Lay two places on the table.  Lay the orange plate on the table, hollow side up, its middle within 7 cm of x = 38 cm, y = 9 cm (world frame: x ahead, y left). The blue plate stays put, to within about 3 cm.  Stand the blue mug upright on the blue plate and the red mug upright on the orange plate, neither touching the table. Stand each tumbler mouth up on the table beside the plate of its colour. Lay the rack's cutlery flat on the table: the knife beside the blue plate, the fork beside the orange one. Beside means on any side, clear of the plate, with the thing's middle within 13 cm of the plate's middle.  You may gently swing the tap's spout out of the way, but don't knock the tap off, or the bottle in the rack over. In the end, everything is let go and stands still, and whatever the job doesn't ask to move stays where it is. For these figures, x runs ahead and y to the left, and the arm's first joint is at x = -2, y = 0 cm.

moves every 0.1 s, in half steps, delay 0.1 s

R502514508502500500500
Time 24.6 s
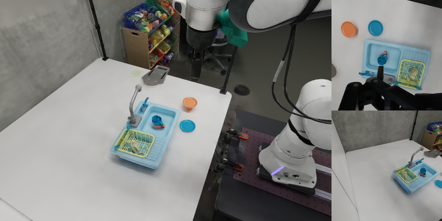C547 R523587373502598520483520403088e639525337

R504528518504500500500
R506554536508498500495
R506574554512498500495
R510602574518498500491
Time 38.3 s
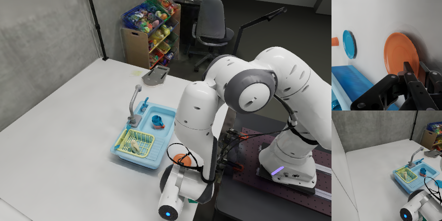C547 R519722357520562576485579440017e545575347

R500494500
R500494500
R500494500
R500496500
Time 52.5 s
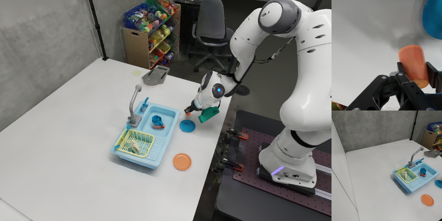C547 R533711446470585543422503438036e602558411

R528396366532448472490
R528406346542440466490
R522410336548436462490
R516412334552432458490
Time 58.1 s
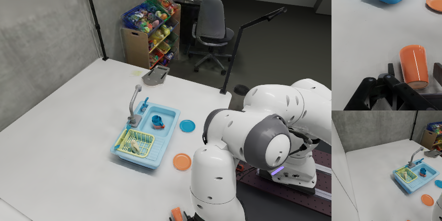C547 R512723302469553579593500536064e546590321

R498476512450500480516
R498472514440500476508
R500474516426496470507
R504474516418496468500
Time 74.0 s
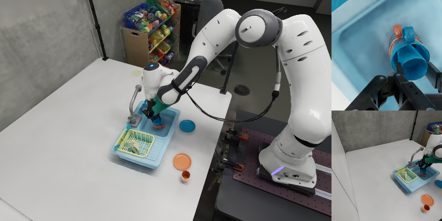C547 R483701421500600500423500436041e573563399

R504498498500500500460
R504480498
R504462498
R504428498
R506398496
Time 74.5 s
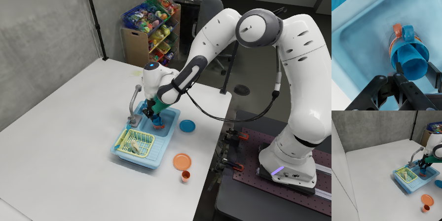C547 R481699422499600501424500436041e574561398

R526378490
R548372486
R590394478498496496490
R622420474498492496490e584392440
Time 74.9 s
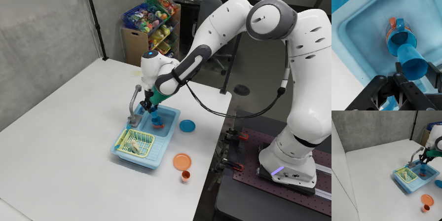C547 R481682423497600502423499437041e580552394

R662444470500490498490
R684456470502490502490
R702462474504490504490
R714464480506490506490
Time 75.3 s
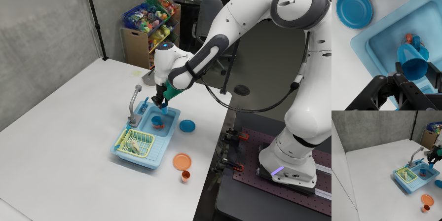C547 R501676421496600502425498434041e592540387

R718472494508488506490
R718482506512486506490
R700502528516486508490
R682520542516484508490
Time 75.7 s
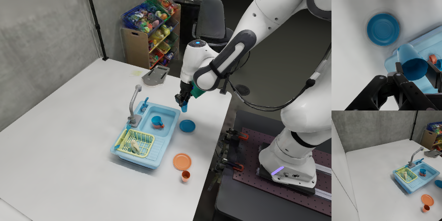C547 R529674424490599505429497430041e604530377

R636540548514486508490
R596554552512488506490
R548572556508488506490
R512592558506490508490
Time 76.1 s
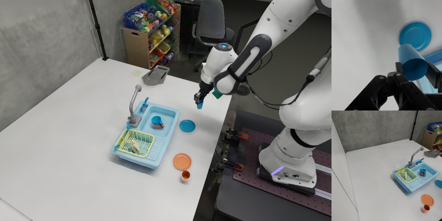C547 R547679434487598513433501426041e607530378

R478612560502492508490
R458628566500492506490
R454628562500494504490
R458624554
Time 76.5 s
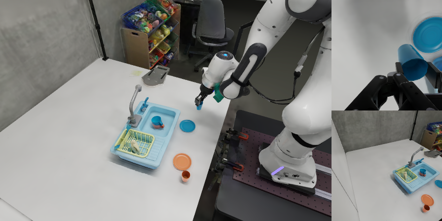C547 R545693442483597515436500423041e601539391

R470614540
R480602530
R488582522
R492564516
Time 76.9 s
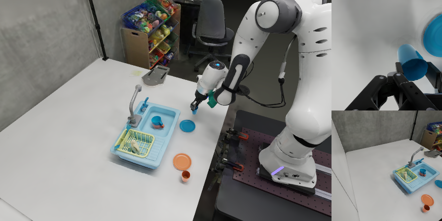C547 R542708446483597514437500423041e591550401

R494546512
R494536510
R496522510
R496514508
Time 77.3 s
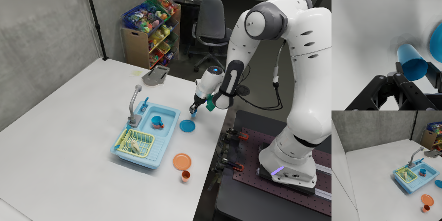C547 R541713446482597514437500422041e587556403

R498508508
R498506506
R500506506
R500506506
R500506504
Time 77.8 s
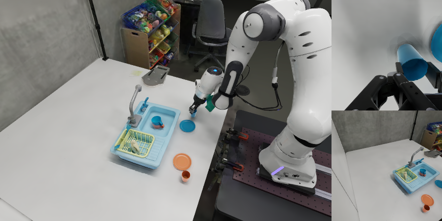C547 R541714447482597514437500422041e586557404

R500506502
R498504500500498502520
R498502500500498502520
R500500500500498500520
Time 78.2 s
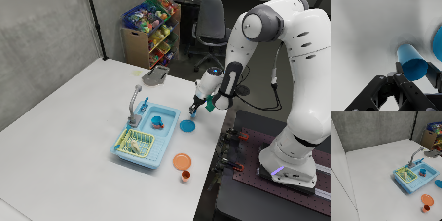C547 R541715447482597515437500422047e586557404

R502500500500498500513
R502498500
hold
hold
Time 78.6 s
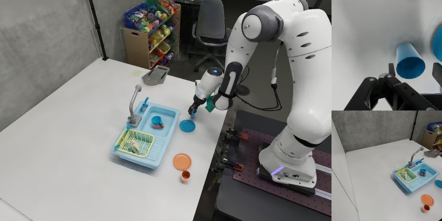C547 R541715447482597515437500422061e586557404

R502484502
R502470502
R500440500
R496414496
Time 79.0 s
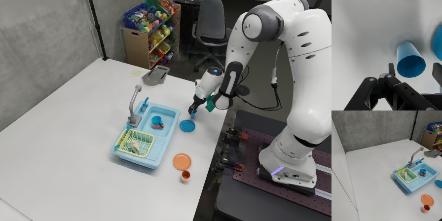C547 R540713448480597515438499422061e588556404

R482390480498504494505
R470376464494504492505
R442374440492508488510
R422378426488512486506
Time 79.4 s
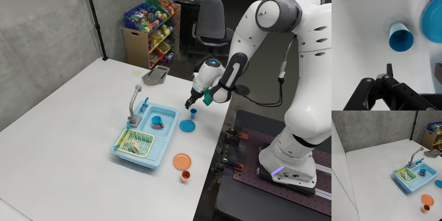C547 R532699448481597514437499423067e594548399

R402402412486514482512
R388424406484516482507
R378456410484516482513
R370484414484518482507
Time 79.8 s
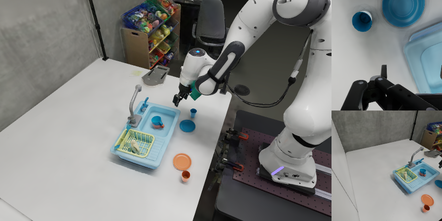C547 R514685436488599509432499427079e593542391

R370514420484518482509
R370538424484518484500
R386554436484516486500e408570514
R402562446486514486500e414574514
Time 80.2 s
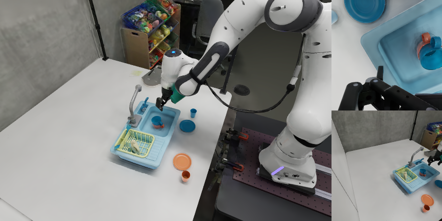C547 R495686424494600505427499432088e583546390

R430556464488512488500
R450544474490510490500
R472528484492508492500
R486514490494506492500
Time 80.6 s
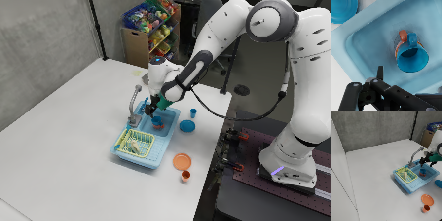C547 R486693421497600502425499434088e575553392

R496504490496504494500
R498500486496504494500
R502498484496502494500
R502498482496502494500
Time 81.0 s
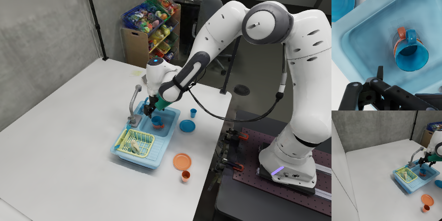C547 R485694421498600501424500435088e574555392

R500498484
R500498490
hold
hold
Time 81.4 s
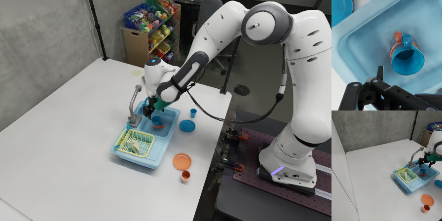C547 R485694419500600500424500435088e573555391

R504500504
hold
hold
hold
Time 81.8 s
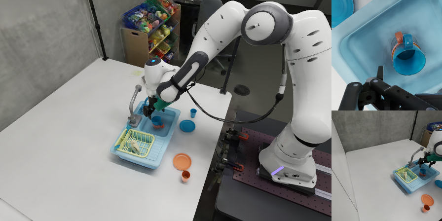C547 R485694419501600500423500436088e573556392

hold
R498512500
R494524502
R494542504
R492556504
R488556506
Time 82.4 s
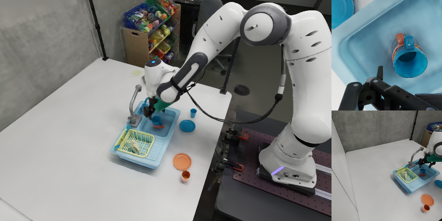C547 R486697419502600499423501436088e572557392

R486550506
R484540506
R484534508504498504500
R486522508504498504500
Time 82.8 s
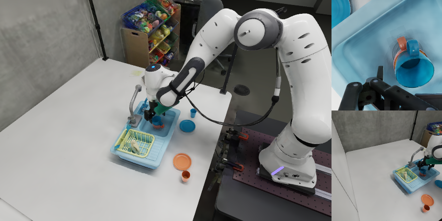C547 R486703419502600498423501436088e570561393

R486516508504498504500
R486510508504498506500
R488508508504498506500
R490508506504498504500
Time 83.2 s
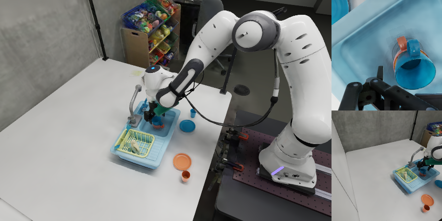C547 R486704419502600498423500436088e569562394

R490508506504498504500
R492508504504498504460
R494506504502500502460
R496504502502502502460
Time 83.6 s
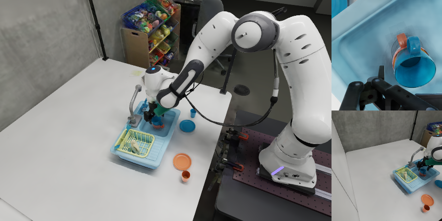C547 R485705420500600499424500435076e569563394

R498502500502502500460
R498500500502502500460
R500498498500500500460
R502498498500500500460
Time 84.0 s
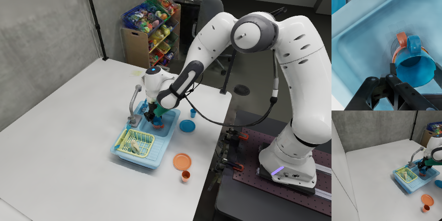C547 R484706420500600500424500435057e569563394

R502500500500500500460
R502482500
R502466500
R502432500
R504402498
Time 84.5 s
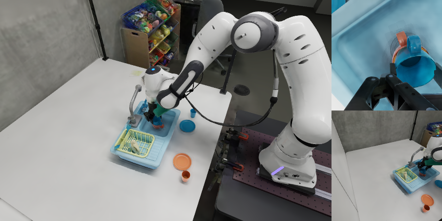C547 R483704421499600501424500435057e570561393

R516376494
R532362490496498498490
R568370486496490500490
R598384486498482502490
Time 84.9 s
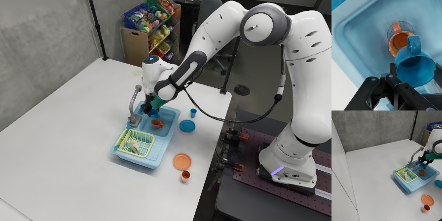C547 R481687423497600503424499435057e575553390

R642412486500474504490
R670432486504466508490
R690462486506462512490
R704484486510458514490
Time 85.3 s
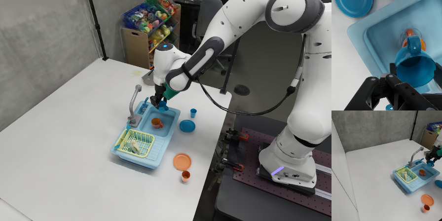C547 R498677425492600504433497425057e588541386

R706516484512460514490
R700540482512460512490
R668562480512466510490
R636576484512470508490
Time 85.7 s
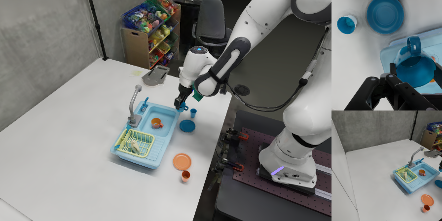C547 R524682425483598507448497414057e598535384

R592580486508478506490
R556584488504482504490
R522586490502486504490
R504590494502490502490
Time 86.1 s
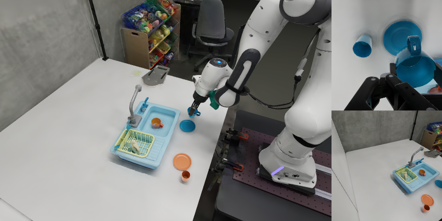C547 R536694425479597510456500410057e594539388

R492592502502492502490
R482594510502494500490
R478588514
R476584516
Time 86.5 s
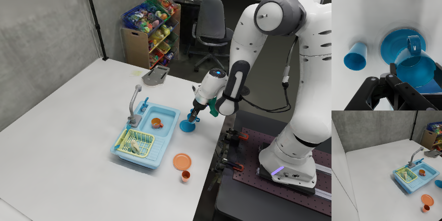C547 R535706424479597509459500409057e584548392

R480568516
R486556514
R492542512
R496532510
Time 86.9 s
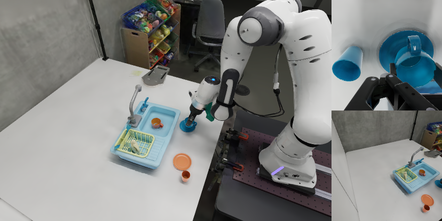C547 R533715425479597509460500408057e577555395

R498520508
R500512506
R500506506
R500502506e506502506
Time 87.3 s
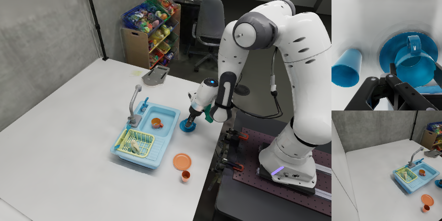C547 R533718425479597509460500408057e575558396

R500502504
hold
R504500494
R508500496
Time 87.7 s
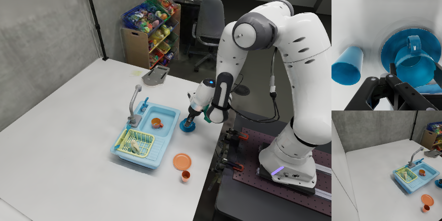C547 R531718426479597510459501409057e575558396

R510498498498500502519
R506498498498500502519
R504498498500500500519
R500498498500500500513
